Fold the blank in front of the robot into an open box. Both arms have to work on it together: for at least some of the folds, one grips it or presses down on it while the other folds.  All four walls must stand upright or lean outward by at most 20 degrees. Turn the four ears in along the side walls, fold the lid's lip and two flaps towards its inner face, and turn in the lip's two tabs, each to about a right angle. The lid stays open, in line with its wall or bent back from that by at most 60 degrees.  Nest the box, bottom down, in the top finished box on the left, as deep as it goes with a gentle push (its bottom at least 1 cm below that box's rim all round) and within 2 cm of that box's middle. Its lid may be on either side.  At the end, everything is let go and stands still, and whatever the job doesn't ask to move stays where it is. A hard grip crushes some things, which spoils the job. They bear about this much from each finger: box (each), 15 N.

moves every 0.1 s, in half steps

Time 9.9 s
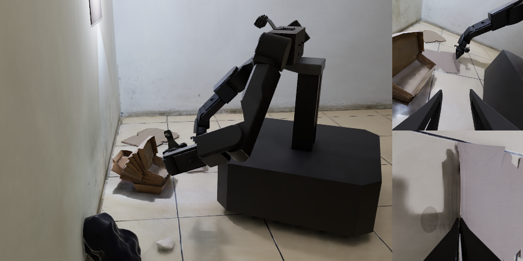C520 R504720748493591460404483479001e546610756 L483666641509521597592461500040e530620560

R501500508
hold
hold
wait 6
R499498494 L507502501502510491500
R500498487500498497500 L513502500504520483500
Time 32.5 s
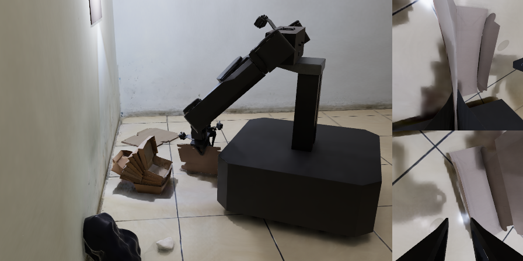C520 R517703738518588457434478428034e553600772 L507697702510596525533473590001e497615625

R493450512486534501507 L495452509504492495500
R492450509486534501505 L487450510504490498500
R497450507484534500507 L484452507503490500500
R499452507484534500505 L485456503503490500500
R505456504486534501508 L483456502503490500500
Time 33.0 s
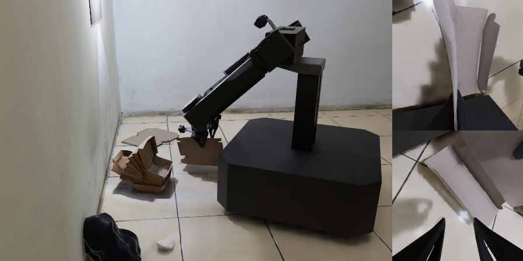C520 R515692741502582443415472456044e565596782 L507688704511596527525471593001e496614624

R506454502486534501506 L482454503501490498500
R506452499483534502507 L479454504501490498500
R503450500483532502505 L480454509503492500500e498498493
R504452501484532500507 L482456509503492500500e499502494
R503452500486534501505 L486458511503490500500
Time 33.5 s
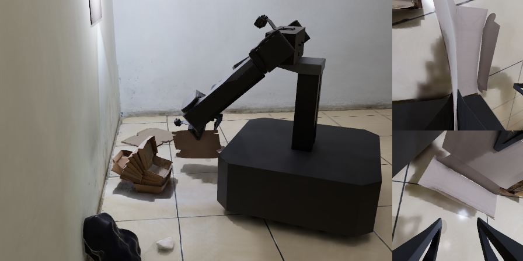C520 R516682743482575436405469490054e579594789 L502679704509596526516472595001e495613623

R504450498486534501507 L491460511503492497500
R508450496484532500506 L495460516504492498500
R507450495486532501508 L489456520504492498500
R505450494486532501505 L488452521504492498500
R506450492486532501507 L484454520503492500500
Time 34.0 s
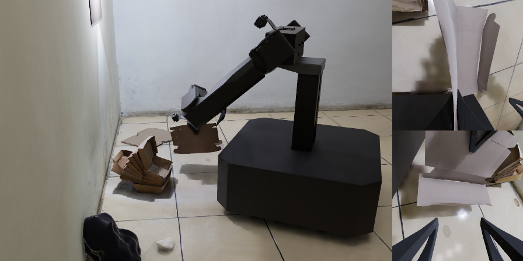C520 R517671743462567436408471526064e593593793 L499672706509596526507473596001e495612625

R505450494486532501505 L484454520504492498500
R508448493486532501507 L484456520504492498500
R509450492486532501505 L481458521503492500500
R509448489486532501508 L479460519503492500500
R508450486486532501506 L479460519503492500500
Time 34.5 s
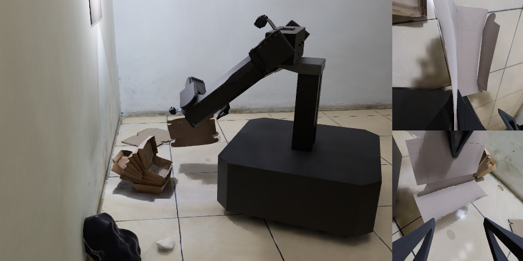C520 R518661743442560445422477558075e605591795 L496663709508596528500472596001e494610628

R510448485486530501507 L476462517501490498500
R511448483486530501505 L475462518501490498500
R509448482486530501507 L475462521501490498500
R511446480486530501505 L476464520501490498500
R511446480486530501508 L475466518501490498500
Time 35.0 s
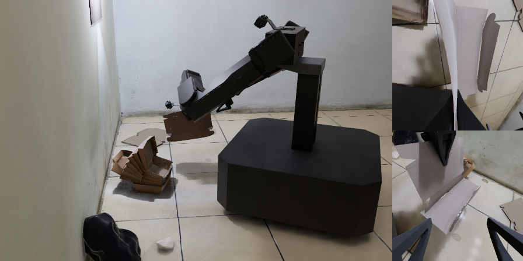C520 R519651742427555460445486582085e614589795 L491656713508596528491473596001e493608631

R512444479484530500506 L475466518501490498500
R510446478484530500507 L472466519501490498500
R510444475485530503505 L468464518503490500500
R510444475485530503507 L466466516501488498500
R510444472483530502505 L469470516500488500500
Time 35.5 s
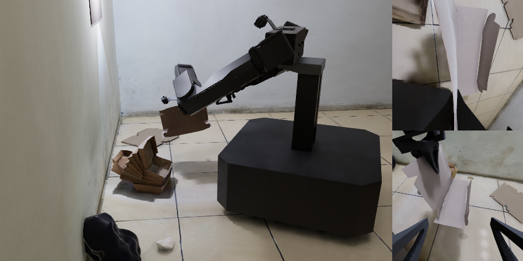C520 R521640742417553481475496597095e619590794 L486650716508595529482473595001e490602634

R507452472485524503506 L469472516499490502500
R504458467486516504500 L479476514500492500500
R503476477493506502500 L489484507
R499484482 L496490505
R499492492 L500492503
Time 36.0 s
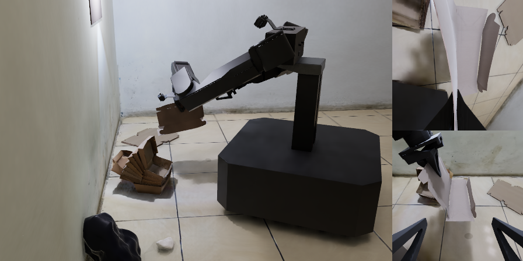C520 R521635739415551487486502599099e619594793 L483648718507596529479473594001e489600637

R498492493 L500490503
R498492493 L499492502
R498492493 L499494502
R498492496 L500496500
R498494496
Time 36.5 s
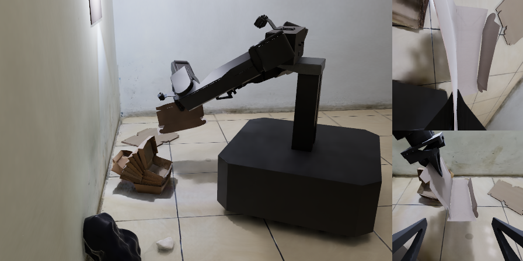C520 R522635739415551486485502599099e618594793 L482647718507595529479473594001e489599637

R498496499
hold
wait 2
R479486481495498506500 L500500500500500500500
R460476460491496511500
R459472459491494511500
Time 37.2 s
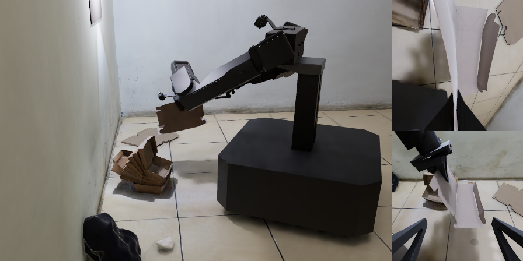C520 R518632733413546482483506598099e615599791 L482647718507595529479473594001e489599637

R459482472499498504500
R458494482504500495500
R450494467503500497500
R450500470505500494500
R457520496507506488500
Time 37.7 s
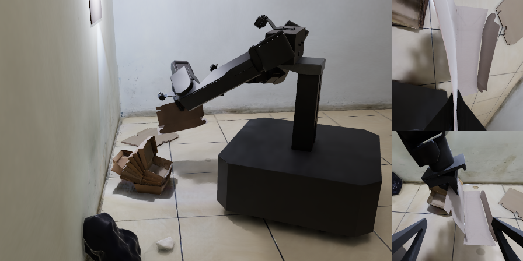C520 R508628725415549481481505598099e602606788 L482647718507595529479473594001e489599637

R460526524510512488500
R468526536510510490500
R472514534508506496500
R479506542507506498500
R484502549507506498500
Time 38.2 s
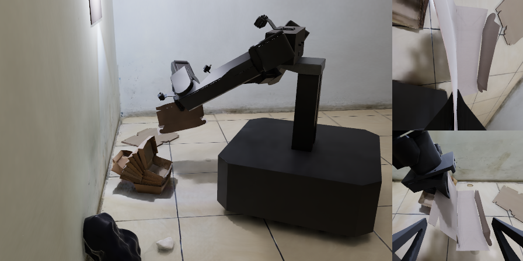C520 R503630729416553487486501599099e597606787 L482647718507595529479473594001e489599637

R484500554506506499500
R482496557504506498500
R476502545503506497500
R472502531501504498500
R473510514498500499500
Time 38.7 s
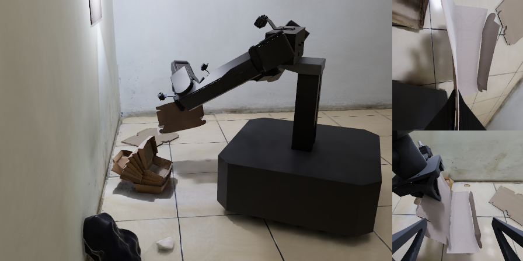C520 R499630735417554487486501599099e598603789 L482647718507595529479473594001e489599637

R472510506498500499500
R498512493498498496500
R527508483498494496500
R538514466497492495500
R541520449495492493500
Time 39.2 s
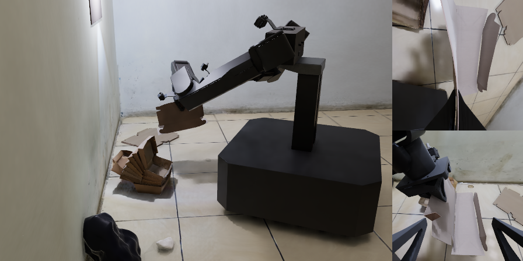C520 R501630731417554483482503598099e598604789 L482647718507595529479473594001e489599637

R533540462499498492500
R525550479500504490500
R520560514503510490500
R515564533508512491500
R503550541508508496500
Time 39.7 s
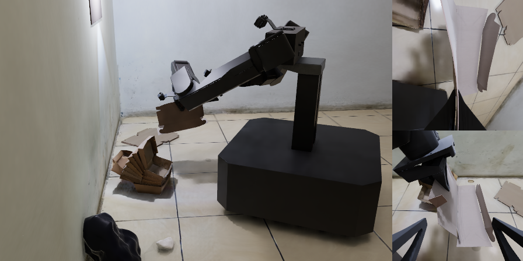C520 R504637729417555487486502599099e599607787 L482647718507595529479473594001e489599637

R494536542507504501500
R495520547504504501500
R495512550503506500500
R491508552504506498500
R490508551504506495500
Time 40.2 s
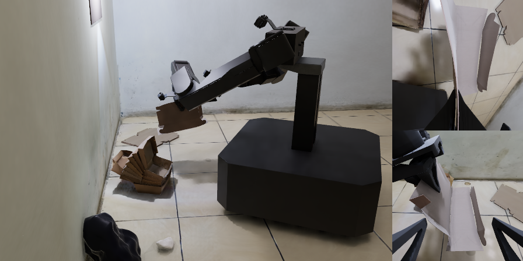C520 R502638735416553488486501599099e601605788 L482647719507595529479472594001e489599637

R484510541503504497500
R478506534501502498500
R474508523500502497500
R473508514
R499510507500500497500
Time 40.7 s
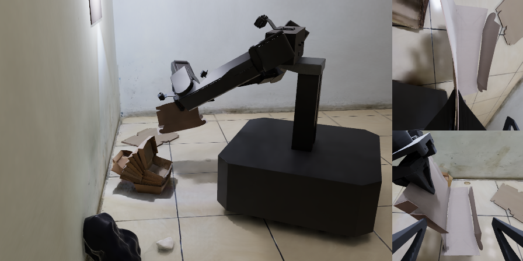C520 R499639737417554486484502599099e600604789 L482647718507595529479473594001e489599637

R529512503499498494500
R531512510502500494500
R537516499499498494500
R536518490
R536520493499500494500
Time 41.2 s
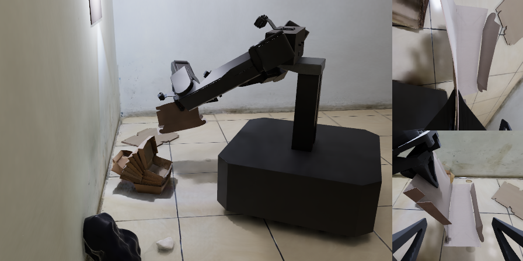C520 R504639736418554485483503599099e604603790 L482647718507595529479473594001e489599637

R531518497
R528516497
R531518497
R528518500
R524516499
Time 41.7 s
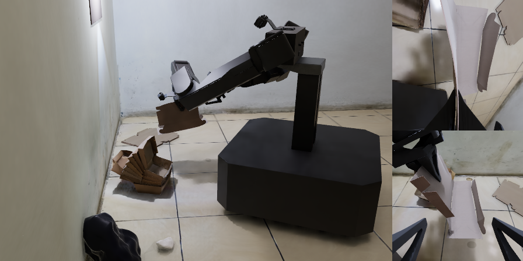C520 R508640736418554485484503599099e606603790 L482647718507595529479473594001e489599637

R515510504503502497500
R507504508503504500500
R505506507
R507508503
R507510503
R509510502
R509510502
R509510502
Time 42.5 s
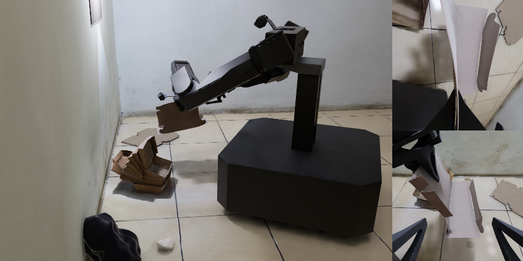C520 R509640736417554487485502599099e607603790 L482647718507595529479473594001e489599637

R507508503
R506508502
R503506500
R501504498
hold
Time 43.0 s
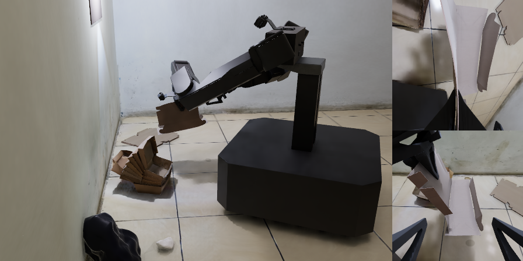C520 R510641737417555487485501599099e607602790 L482647718507595529479473594001e489599637

hold
R502526501501502496473
R505552504499504492473
R502566501499502492460
R495566503501502496473
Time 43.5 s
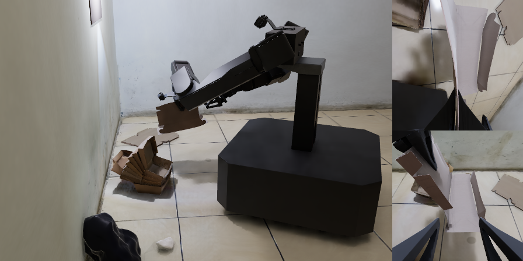C520 R510648736419557487486502599052e607605789 L482647718507595529479473594001e489599637

R492558504501502498460
R493560505501502498472
R501570508501504496485
R510582513503506493500
R512568510503504493500
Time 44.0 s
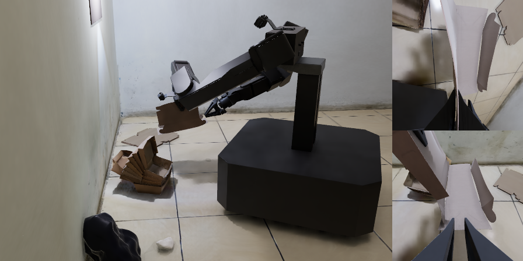C520 R511662737419558489488502599015e607610786 L482647718507595529479473594001e489599637

R506556505503500497500
R497546503502500504500
R499548504500500503500
R504546501
R499524504500500503500
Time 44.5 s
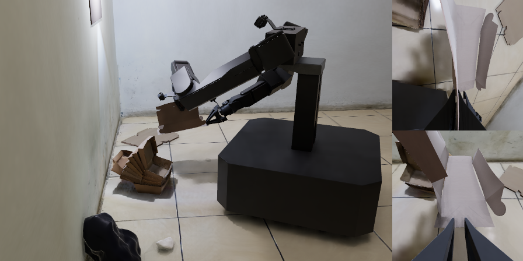C520 R512669736417555488486502599015e607612784 L482647718507595529479473594001e489599637

R494506498501498506500
R485462490498496512500
R473422486497494516500
R470398486497494516511
R467386499500498513511
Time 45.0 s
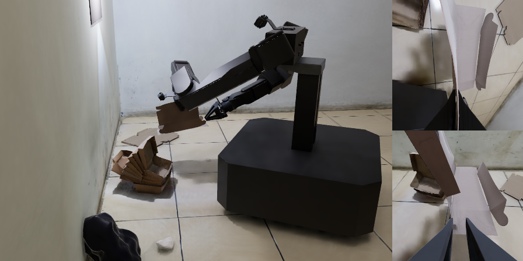C520 R510660733415550483482502598022e608611785 L482647718507595529479473594001e489599637

R472418513502502504540
R479450514503504497540
R488486511505502494540
R491494505508498496540
R493522505517496495531
